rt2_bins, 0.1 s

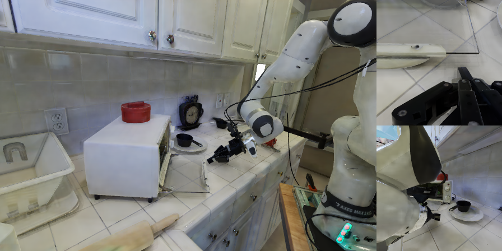R 477 -110 19, 78 27 -57, 32 -95 0, 0. Camera 348 647 435, 29 -90 -31, -94 -33 6

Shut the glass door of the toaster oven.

0 132 129 128 128 128 128 254
